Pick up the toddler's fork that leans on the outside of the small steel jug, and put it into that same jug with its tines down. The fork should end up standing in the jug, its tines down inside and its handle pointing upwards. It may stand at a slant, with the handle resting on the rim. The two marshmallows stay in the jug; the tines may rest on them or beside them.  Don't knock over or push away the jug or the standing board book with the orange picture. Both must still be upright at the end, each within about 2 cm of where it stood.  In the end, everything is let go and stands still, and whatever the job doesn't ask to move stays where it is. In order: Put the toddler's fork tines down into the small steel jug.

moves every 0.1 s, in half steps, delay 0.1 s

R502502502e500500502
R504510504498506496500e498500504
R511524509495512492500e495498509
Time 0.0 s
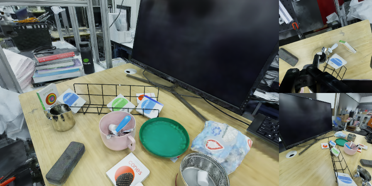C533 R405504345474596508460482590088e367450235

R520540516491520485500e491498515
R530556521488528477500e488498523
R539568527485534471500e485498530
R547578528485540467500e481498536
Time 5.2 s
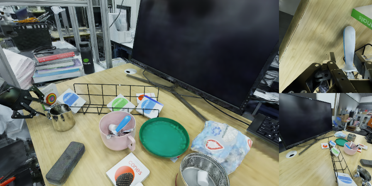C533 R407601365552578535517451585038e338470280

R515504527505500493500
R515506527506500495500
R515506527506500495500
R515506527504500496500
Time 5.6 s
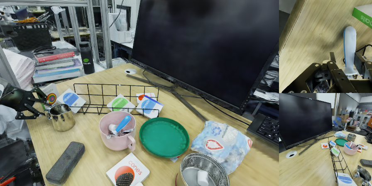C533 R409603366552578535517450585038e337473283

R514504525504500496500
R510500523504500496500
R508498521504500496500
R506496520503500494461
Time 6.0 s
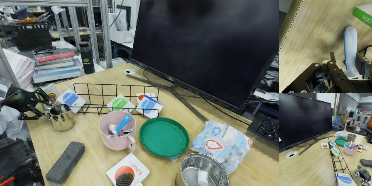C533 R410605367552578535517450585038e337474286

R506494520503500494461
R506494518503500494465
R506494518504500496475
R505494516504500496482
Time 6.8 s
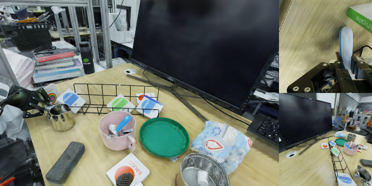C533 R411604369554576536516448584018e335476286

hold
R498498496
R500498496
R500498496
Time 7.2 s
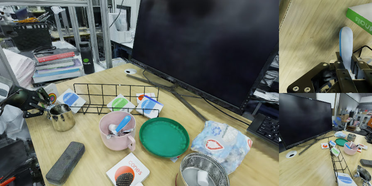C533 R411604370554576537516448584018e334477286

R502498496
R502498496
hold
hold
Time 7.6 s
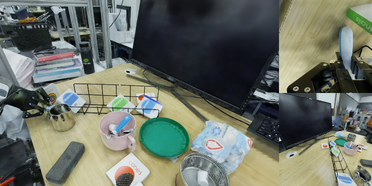C533 R410604369554576537515448584018e334477285

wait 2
R495480492
R489464487
R478444480495500507490
R471432471487500515490
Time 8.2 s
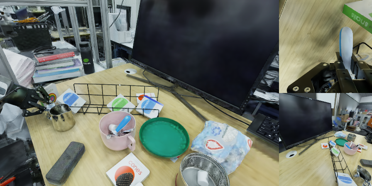C533 R411601369556574537515447583018e335475282

R471440467474502527490
R472454462464506540490
R475470464454510548490
R475478468453512553490
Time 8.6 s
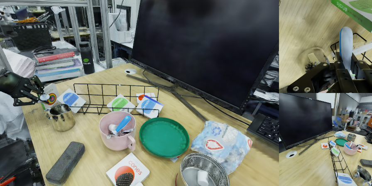C533 R410589367553579530520454587018e346460274

R474480476455514556490e718394516
R474478484459518556490
R479476490467522555490
R486470495477526552490
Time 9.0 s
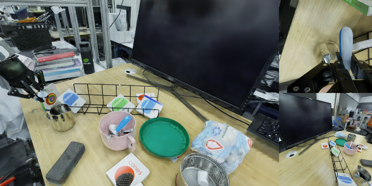C533 R410584362535594507537479590018e371445274

R494468501491528549490
R504464504500530546490
R513464507512530541490
R519464508521528536490
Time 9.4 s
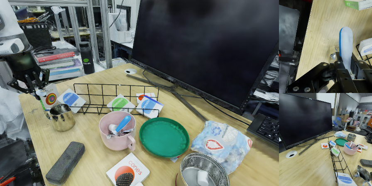C533 R409581361509600498555497583018e383442273

R525466506529526531490
R530468501535526527490
R534472499538524525490
R538474498542524520490
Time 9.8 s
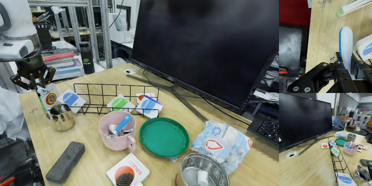C533 R410577362490599508566501575018e384441269

R540476498544522520490
R540478498544520518490
R540480496544518518490
R540480496544518520490
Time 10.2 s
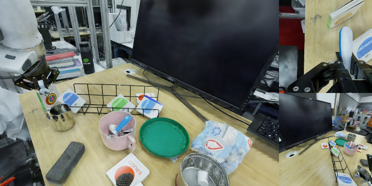C533 R413575363475591534576496565018e386440264

R538482496546518520490
R534482497546516522490
R530484497546514524490
R530484497545512526490
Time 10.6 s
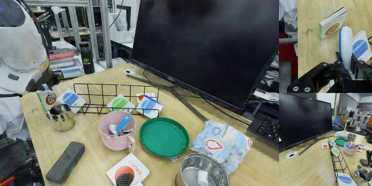C533 R417573363468576556582493556018e390440263

R530488495545512526490
R534492495545512528490
R533498493545510528490
R533502493543510530490
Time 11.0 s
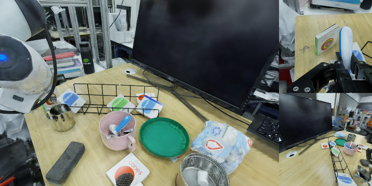C533 R418570363461555574586493551018e395440265

R533506493541510530490
R531508493541510532490
R528512493535508531490
R526514496529508527490
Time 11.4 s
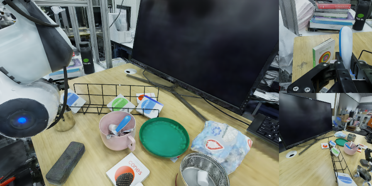C533 R420568363457530585589496546018e407441272

R524516498516504519490
R518514500507502511490
R514508501
R512502499
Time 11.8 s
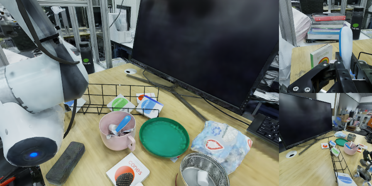C533 R422570363458518589590500543018e418444279

R512500495
R509500493
R507502493
R503502494
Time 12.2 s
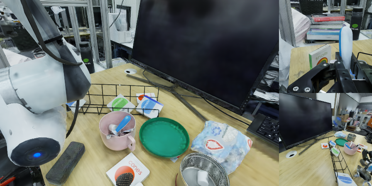C533 R423570363458517589590500543018e419445280

hold
hold
hold
hold
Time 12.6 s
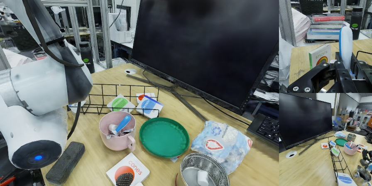C533 R423570362457517589590500543018e420445279

hold
hold
hold
hold
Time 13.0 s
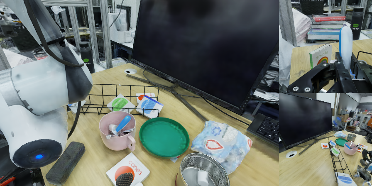C533 R423570362457517589590500544018e420445280

hold
R498502504
R497506508
R495510513
R494514517
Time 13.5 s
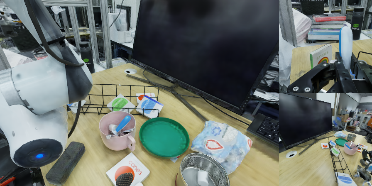C533 R422570363456517588590501544018e420445280

R496514518
R497520514
R501522510
R503526508
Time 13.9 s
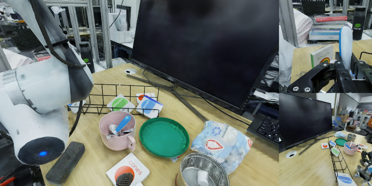C533 R421571364455517588589502545018e421446281

R503528506
R503530506501504494490
R502530504501504494490
R502530504501504494490
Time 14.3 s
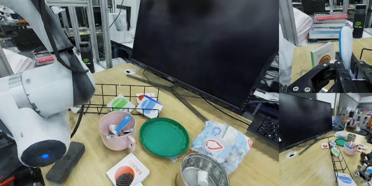C533 R421574364455517588589503545018e424447283

R502530504501504494490
R505528506503504494490
R504528504503504494490
R504526504503504494490
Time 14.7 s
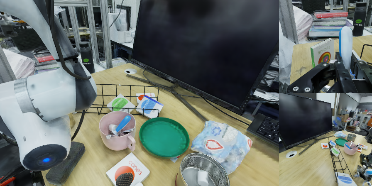C533 R421577364455517588589503545018e427449285

R504526502503504494490
R506526501503504494490
R506526499504504496490
R506526499504504496490
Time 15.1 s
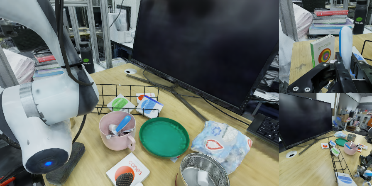C533 R421580364455518588589503545018e430451287

R506526497504504496490
R504526498503504494490
R504526496503502494490
R504520498503502494490
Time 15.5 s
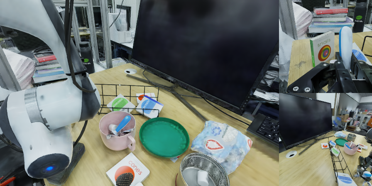C533 R421583363455518588589503545018e432453289

R504514500504502496490
R504510500504502496490
R504506498503502494490
R504506498503502494490
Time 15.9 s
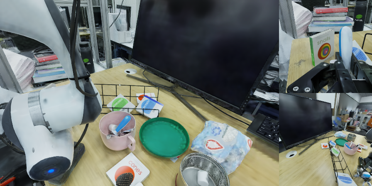C533 R421584363456517588589503545018e434455290

R502504498503502494490
R502504498
R502504498
R504502498
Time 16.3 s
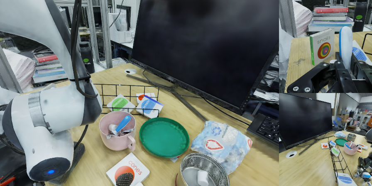C533 R421585363456517588589501545018e435455290

hold
hold
hold
hold
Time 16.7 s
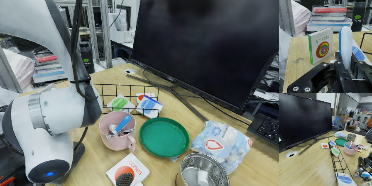C533 R422585363457517589590500544018e435455291

hold
R496500500
R496500500
R496500500
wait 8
R502498500500500500533
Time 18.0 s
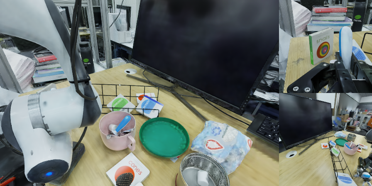C533 R421585363457517589590500544018e435455291

R502498500500500500533
R502498500500500500532
R502498500500500500523
R502498500500500500513
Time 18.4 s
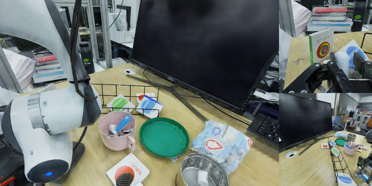C533 R421585363457517589590500544037e435455291

hold
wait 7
R506490483
R513480469
R521444450
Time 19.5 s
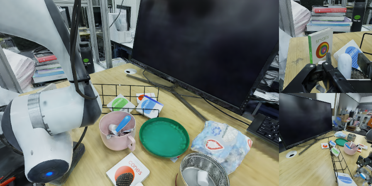C533 R422585363457517589590500544051e435455290

R526408435
R523396444
R516396454
R503426472
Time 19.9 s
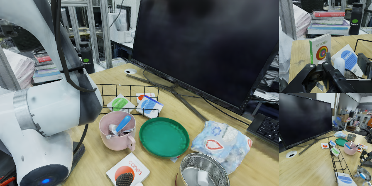C533 R426577357457516589590499544051e430450283

R494456480
R493482487
R495498488
R499504490494500503500
